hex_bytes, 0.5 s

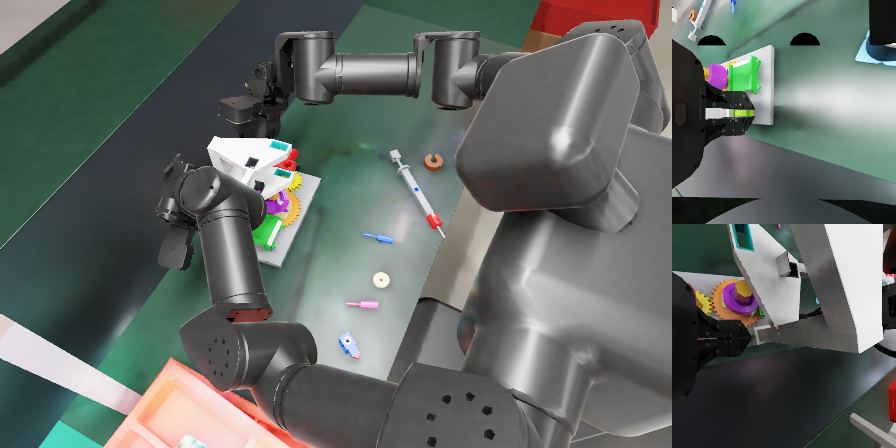R -203 833 614, -28 85 -45, -85 0 52, 0. L -238 848 521, 14 92 37, -94 1 34, 12. Camera 886, 0 85 52, 100 0 0

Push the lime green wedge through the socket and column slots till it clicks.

88E7DA8428158127F4FFF7987DE814800800800FFF
